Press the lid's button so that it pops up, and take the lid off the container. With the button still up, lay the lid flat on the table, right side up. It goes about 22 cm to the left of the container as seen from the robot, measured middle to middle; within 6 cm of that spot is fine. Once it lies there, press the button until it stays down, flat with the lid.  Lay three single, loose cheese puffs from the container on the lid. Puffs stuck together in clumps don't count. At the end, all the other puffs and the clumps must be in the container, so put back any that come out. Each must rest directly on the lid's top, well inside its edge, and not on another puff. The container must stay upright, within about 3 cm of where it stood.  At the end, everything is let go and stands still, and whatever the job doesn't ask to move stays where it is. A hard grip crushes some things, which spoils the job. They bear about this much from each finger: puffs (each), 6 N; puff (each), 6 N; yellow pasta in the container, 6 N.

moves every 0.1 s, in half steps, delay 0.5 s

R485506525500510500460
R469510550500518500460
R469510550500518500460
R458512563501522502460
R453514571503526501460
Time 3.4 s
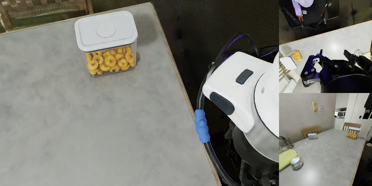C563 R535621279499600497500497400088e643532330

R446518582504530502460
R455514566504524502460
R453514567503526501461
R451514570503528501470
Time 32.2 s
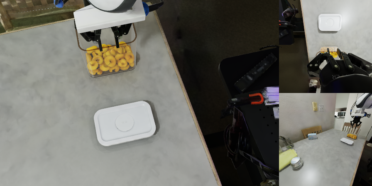C563 R479661366504599486402501478037e577542337

R494478517492496498500
R496476514492496498500
R497476511492496498500
R500476512492496498500
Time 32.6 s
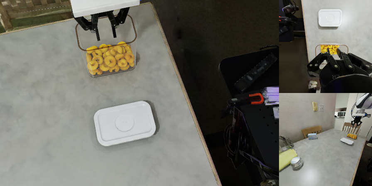C563 R477662374505598483402501478037e573545340

R500476512492496498500
R501476506493496500500
R502474499495496499500
R503474494495494499500
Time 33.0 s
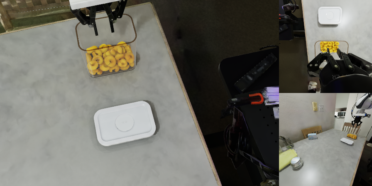C563 R475662378506598482402502478037e570548342

R504472491495494499500
R506472490495496499500
R507474492495496499500
R505476493
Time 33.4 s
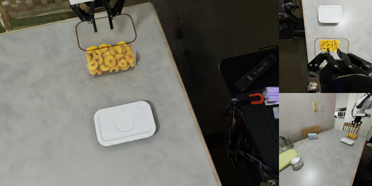C563 R475662380506598481402502478037e569549343

R506482494
R505486497
R507492496
R505494497
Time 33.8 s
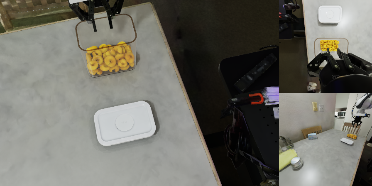C563 R474662380507598480403502477037e569550344

R504498495
R505500497
R505502497
R505502497
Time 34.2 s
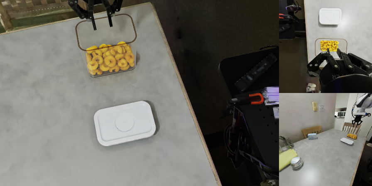C563 R475660380507597478403502476037e569549344

R503502498
hold
hold
hold
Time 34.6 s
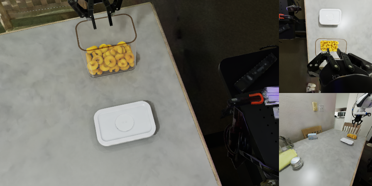C563 R475659380507597478403502476037e569549344

hold
hold
R497532495
R498560489
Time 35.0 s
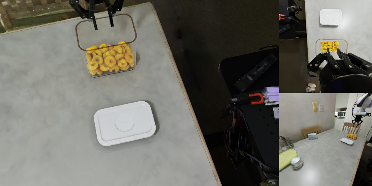C563 R475659379508597478403502476037e570549343

R498562489
R495578487
R493586488
R492592486
R490574490
R491566492
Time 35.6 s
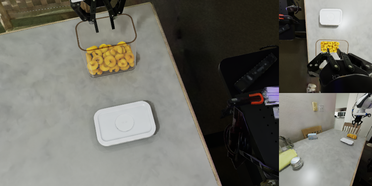C563 R476662378507597478403502476037e569549343

R491556492
R491550492
R491546492
R491542492
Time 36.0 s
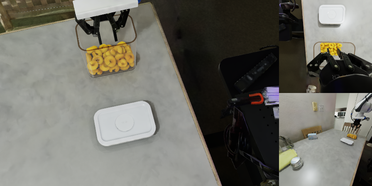C563 R477672376508597478403502477037e567551343

R489538493
R490536494
R490534494
R490534494
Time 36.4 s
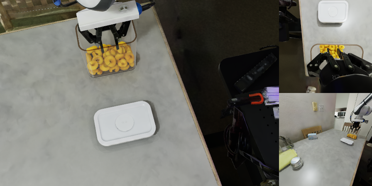C563 R478679375508597479403503477037e565553343

R488530495
R488526495
R486520496
R486516496
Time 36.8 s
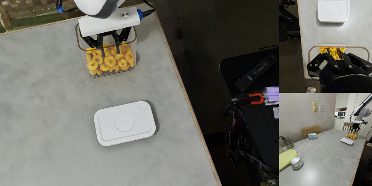C563 R478683374508597479403503477037e564554343

R487514498
R487514498
R488514500
R489510502
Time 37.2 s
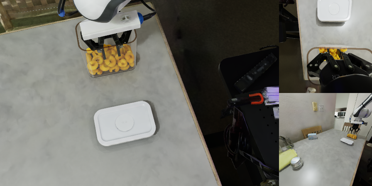C563 R479685374508597479403503477037e563555343

R490506503
R491500505
R496498505
R499498503
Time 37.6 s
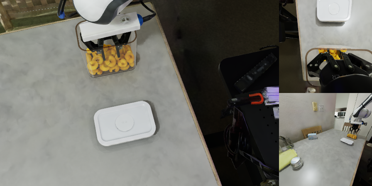C563 R478687373507597479403502476037e562556343

hold
hold
R502498496
hold
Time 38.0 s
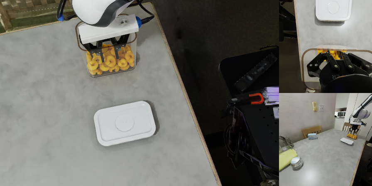C563 R477688373507597479403502476037e562557343

hold
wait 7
R502506499
R502512499
R502518496
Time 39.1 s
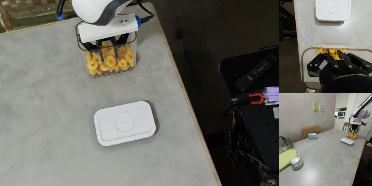C563 R477688373507597478403502476037e562557344

R502524496
R501528495
R500528496
R498524497
R495518499
R493514500
R492510502
R492510502
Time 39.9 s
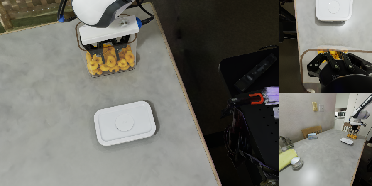C563 R478690373508597478403503476037e561558344

R492510502
R492510502
R496508500
R498506501
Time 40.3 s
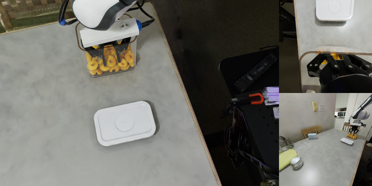C563 R478691372509597477403503476037e560558344

hold
hold
hold
hold
hold
